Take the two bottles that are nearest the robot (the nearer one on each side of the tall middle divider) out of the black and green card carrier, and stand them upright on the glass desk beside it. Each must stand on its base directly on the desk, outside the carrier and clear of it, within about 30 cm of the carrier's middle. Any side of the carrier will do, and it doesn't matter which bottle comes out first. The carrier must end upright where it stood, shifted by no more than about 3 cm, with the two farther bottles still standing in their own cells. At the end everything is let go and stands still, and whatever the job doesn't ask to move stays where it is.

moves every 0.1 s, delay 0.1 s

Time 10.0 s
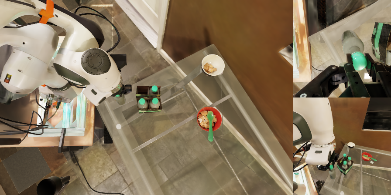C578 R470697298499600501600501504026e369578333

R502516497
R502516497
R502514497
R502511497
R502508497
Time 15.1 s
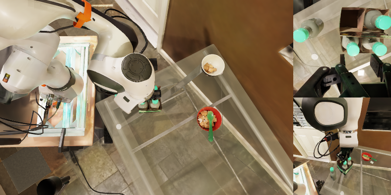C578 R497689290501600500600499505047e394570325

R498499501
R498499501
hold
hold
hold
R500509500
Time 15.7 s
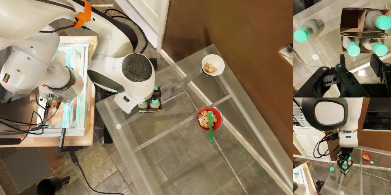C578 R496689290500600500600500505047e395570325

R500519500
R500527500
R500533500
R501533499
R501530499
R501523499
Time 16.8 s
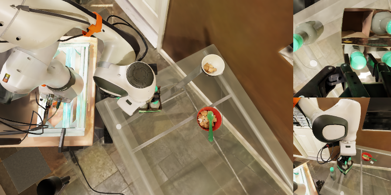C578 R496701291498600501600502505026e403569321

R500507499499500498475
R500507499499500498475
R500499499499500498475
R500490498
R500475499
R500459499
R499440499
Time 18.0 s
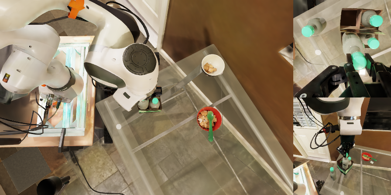C578 R497673291499600499600501505026e390571327

R497482499
R497494499
R499496499
R499496499
R500496500
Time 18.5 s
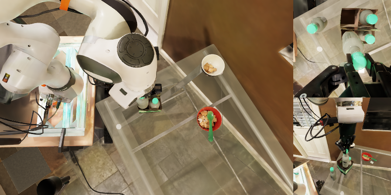C578 R496670290500600499600501505026e386571329

R500495500
R501496502
R501497502
R501498503
R500499503
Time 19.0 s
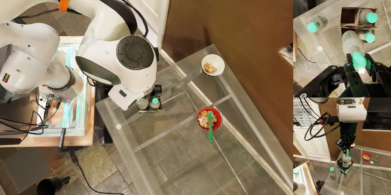C578 R496669290500600500600500505026e386571329

R500500503
R500500502
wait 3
R492500494
R484501486
R474501476
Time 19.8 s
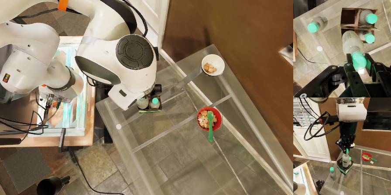C578 R496668289500600500600500506026e385572328

R466503469
R467503470
R466512469
R466520470497500500490
R469524472497500500490
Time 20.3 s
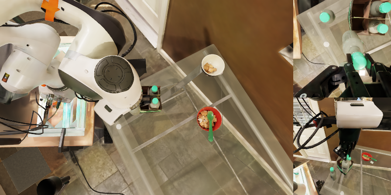C578 R485670280500600503600500505026e381573329

R477535477496500500490
R486543482496500499490
R492546487496499499490
R495549489496499500490
R497547489496499500490
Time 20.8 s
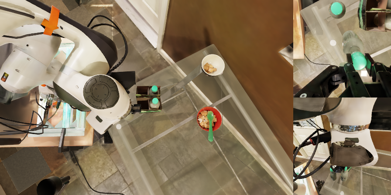C578 R479682276500600503600499506026e381573329

R499543489496500500490
R499537489497500501490
R499527489497500501490
R499523489497500500490
R499520489497500500490
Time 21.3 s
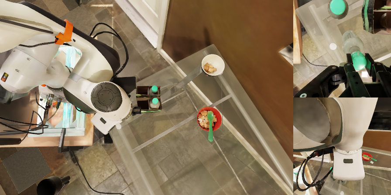C578 R479693276500600503600500506026e387571326

R499519490497500500490
R498518491497500500490
R499517491497500500490
R498517491497500500490
R498517491497500500490
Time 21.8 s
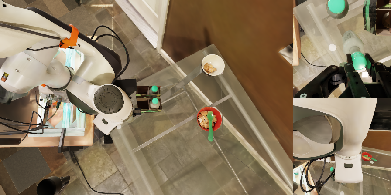C578 R479698276500600503600500505026e390570324

R498516491497500500490
R498512491497500500490
R498509491497500500490
R498507491497500499490
R498506491497500499490
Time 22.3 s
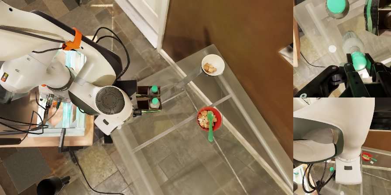C578 R480700276500600503600500505026e392570323

R498506491497500499490
R498506493
R499505496
R500503499
hold
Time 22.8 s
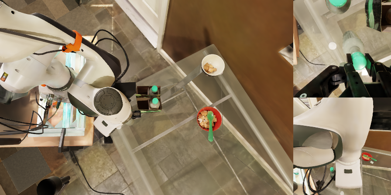C578 R479701274501600501600499505026e393570323

hold
hold
R500499501500499501531
R500497501500500501531
R500495500500500501537
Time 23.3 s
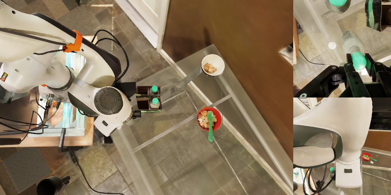C578 R479701274500600500600500506030e393570323

R499492500500500501528
R499481500500500500532
R499471500500500500523
R498453501501500501527
R497440502501500501518
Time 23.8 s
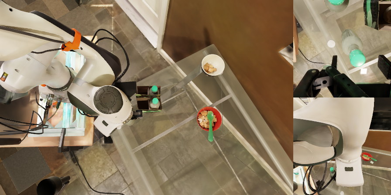C578 R480697273501600500600499506079e390571325

R497429502501500501509
R496424503
R495443504
R494465505
R494484505
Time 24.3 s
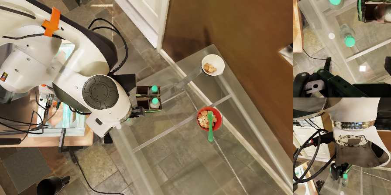C578 R481675272502600499600498506088e380573330

R494494505
R495497505
R495497505
R497496504
R499496502
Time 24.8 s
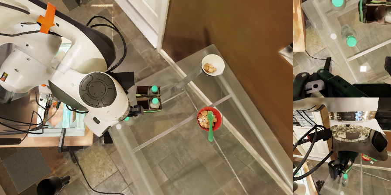C578 R479675273500600500600500506088e379574331

R500496502
R500498501
hold
hold
hold
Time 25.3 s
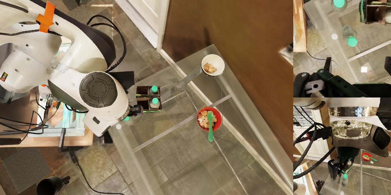C578 R479674273500600500600500506088e378574331

hold
hold
hold
hold
hold
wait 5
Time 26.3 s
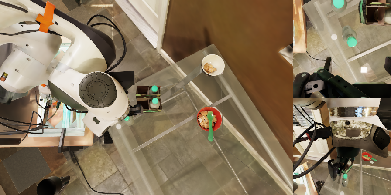C578 R479674274500600500600500506088e378574331

done
